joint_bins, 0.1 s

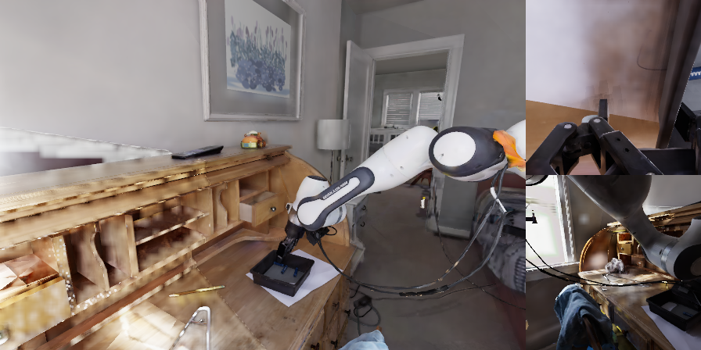R joints -12 55 17 -80 -7 152 -15, 801 39 21, 31 15 -94, -31 95 5, 61. Camera 165 670 537, 75 -63 -21, -64 -77 -1

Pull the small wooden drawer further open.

129 127 128 127 128 129 129 178
